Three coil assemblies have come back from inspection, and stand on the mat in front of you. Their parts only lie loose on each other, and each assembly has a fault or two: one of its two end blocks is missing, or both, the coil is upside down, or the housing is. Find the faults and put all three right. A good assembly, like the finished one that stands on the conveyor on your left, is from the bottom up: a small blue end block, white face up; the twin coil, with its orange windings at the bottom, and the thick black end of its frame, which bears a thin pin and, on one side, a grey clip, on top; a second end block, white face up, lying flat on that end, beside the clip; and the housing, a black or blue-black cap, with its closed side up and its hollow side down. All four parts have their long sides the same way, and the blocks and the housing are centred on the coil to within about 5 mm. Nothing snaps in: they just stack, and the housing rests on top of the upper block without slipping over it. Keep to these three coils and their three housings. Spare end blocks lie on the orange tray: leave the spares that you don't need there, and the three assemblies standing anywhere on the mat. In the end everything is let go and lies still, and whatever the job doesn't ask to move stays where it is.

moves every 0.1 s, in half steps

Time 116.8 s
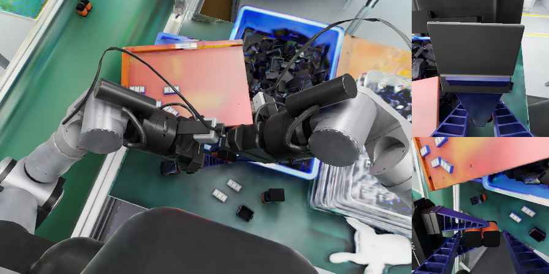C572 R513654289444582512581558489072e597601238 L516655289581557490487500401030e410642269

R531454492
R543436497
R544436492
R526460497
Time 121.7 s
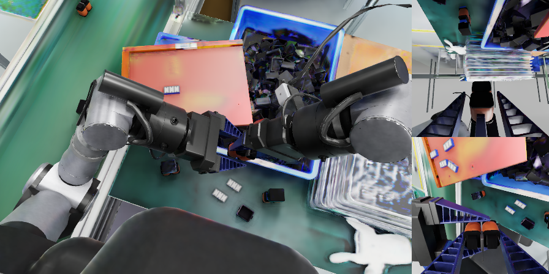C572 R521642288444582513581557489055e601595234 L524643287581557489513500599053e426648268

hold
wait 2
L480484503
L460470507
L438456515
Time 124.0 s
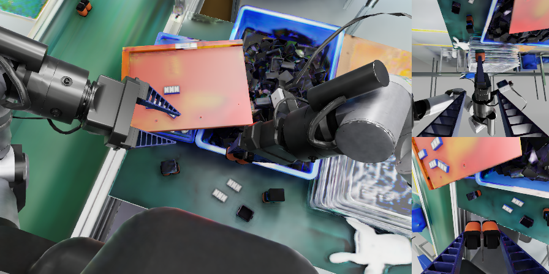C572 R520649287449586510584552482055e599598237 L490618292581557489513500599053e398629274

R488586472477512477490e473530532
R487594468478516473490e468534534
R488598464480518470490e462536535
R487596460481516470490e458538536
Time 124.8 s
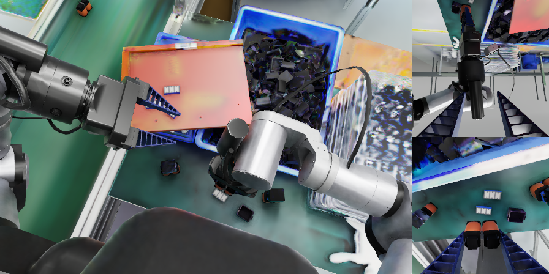C572 R516683276488599500587510451055e583611250 L490618292581557489513500599053e398629274

R488550478504512476490e456526520
R489538484505510482490e463520516
R491526490505508488490e474514511
R496516495504504493490e485508506
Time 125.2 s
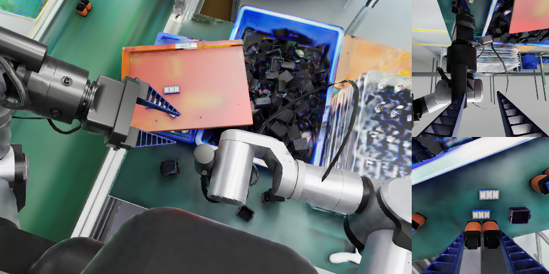C572 R514691273502600504583501444055e575615253 L490618292581557489513500599053e398629274

R499506496e492504502
hold
hold
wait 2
R500522500
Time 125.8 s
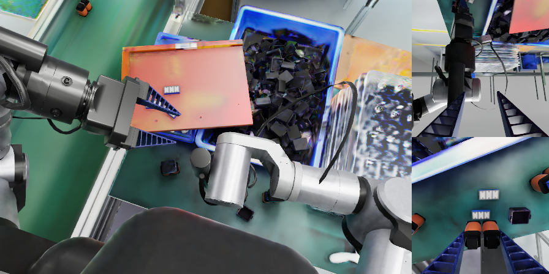C572 R513692273503600505583500444055e574616253 L490618292581557489513500599053e398629274

R500544500
R501552498
R502548499
R502532499
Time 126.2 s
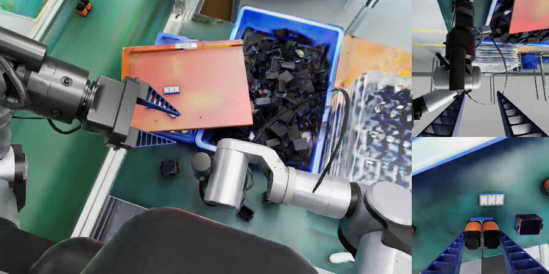C572 R513701273503600505583500444055e573620252 L490618292581557489513500599053e398629274

R501520498
R500508500500500500515
R500504500498500501515
R500502500500500500511
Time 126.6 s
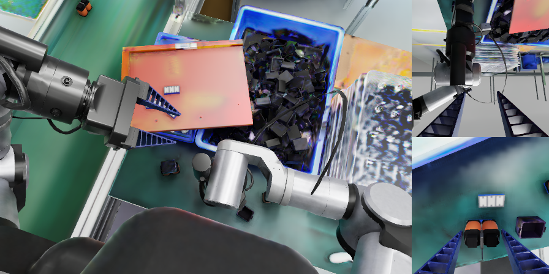C572 R514703273503600504583500444067e573621251 L490618292581557489513500599053e398629274

hold
hold
hold
hold
R501472502
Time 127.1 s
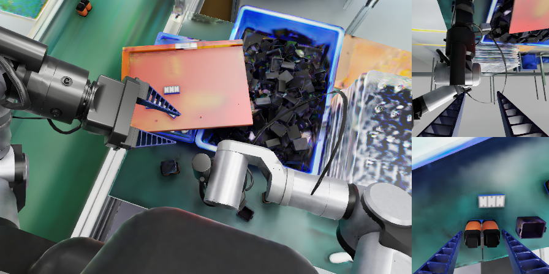C572 R514702272503600504583500444068e574620252 L490618292581557489513500599053e398629274

R503446503
R523436523509500495500
R542440534514500490500
R530464525511500493500e517462508
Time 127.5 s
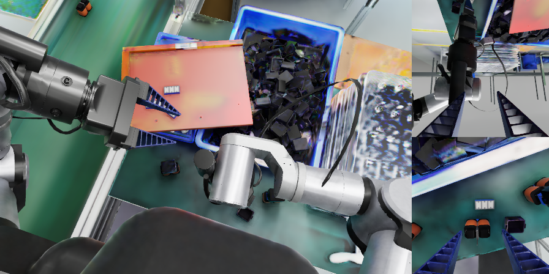C572 R518692275507599508583499444068e576615253 L490618292581557489513500599053e398629274

R507486511e507478504
hold
hold
hold
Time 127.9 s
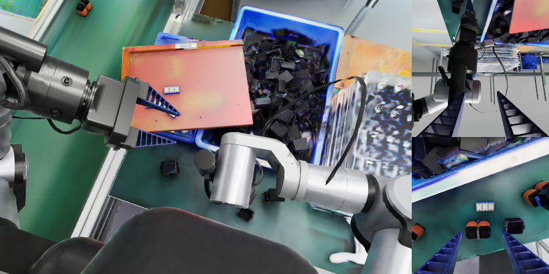C572 R519690277507599510583500444068e577613254 L490618292581557489513500599053e398629274

R513526509504500499490
R523554515507500496490
R523550508503500495493
R519550507503500495500
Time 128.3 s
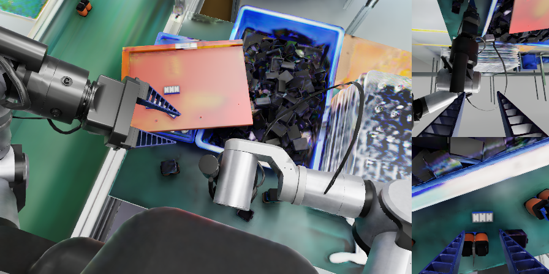C572 R522699279509599514583500444058e577615252 L490618292581557489513500599053e398629274

R518560514505500496500
R513550503
R506528500
R499510502502500499467
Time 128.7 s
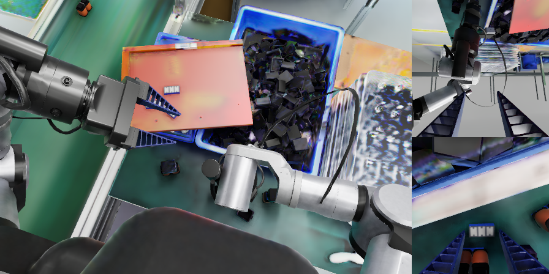C572 R524706280511598516583500444052e577619250 L490618292581557489513500599053e398629274

R500504500500500500467
R498500501500500500479
R500500500500500500488
R500500500500500500488
R500500500500500500488
R500480500
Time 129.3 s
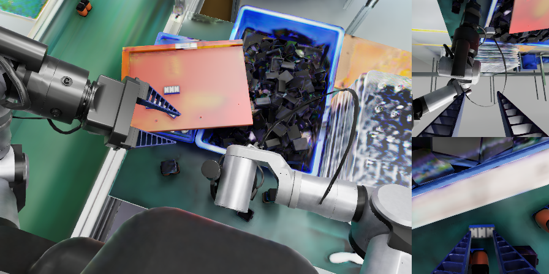C572 R524706280511598515583500444037e577618251 L490618292581557489513500599053e398629274

R500458500
R489426499
R479410491
R467422484
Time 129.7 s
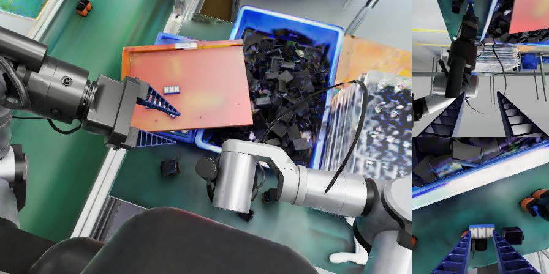C572 R522693278511598515583499444037e577613253 L490618292581557489513500599053e398629274

R463442479
R475470484e486476516
R489488499e496480509
hold
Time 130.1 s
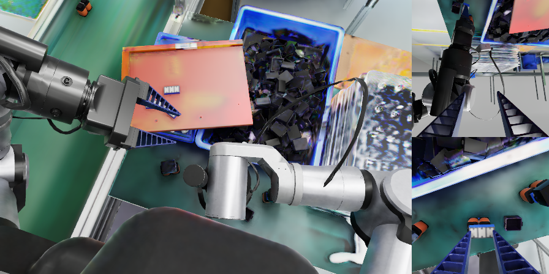C572 R517687275511598516583500444037e574610256 L490618292581557489513500599053e398629274

hold
hold
R489510491
R474520480
R476532482
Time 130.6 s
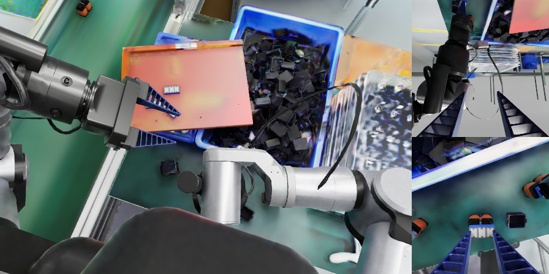C572 R514690273511598516583500444037e573611257 L490618292581557489513500599053e398629274

R491536490e488506503
R499528498e495496504
R501516502
R501508502500502500520
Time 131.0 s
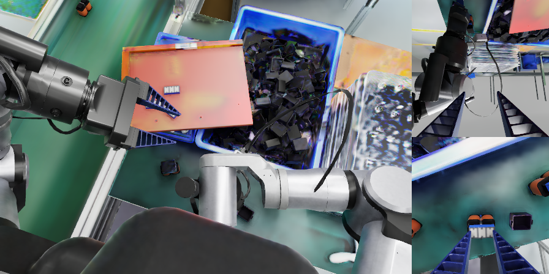C572 R514694273511598516583500444039e571612257 L490618292581557489513500599053e398629274

R500504500500502500520
R498502501500500500514
hold
hold
